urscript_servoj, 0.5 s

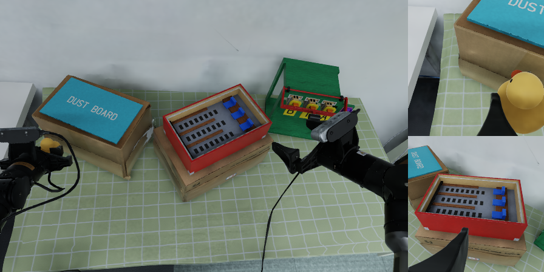R joints -18 64 -57 58 60 -76, 315 -240 345, 70 51 -50, 59 -81 0, 100. L joints 7 65 -36 0 15 0, 321 330 204, 73 8 -68, 10 -99 -1, 43. Camera 5 2 849, 51 -7 -86, 1 -100 9
servoj([-0.3227, 1.1230, -0.9936, 1.0132, 1.0386, -1.3192]) # right
rq_move(1) # right
servoj([0.1144, 1.1391, -0.6200, 0.0007, 0.2703, -0.0053]) # left
rq_move(147) # left

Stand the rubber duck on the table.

servoj([0.0655, 1.2644, -0.4170, -0.0387, -0.0032, 0.0388]) # left
rq_move(164) # left
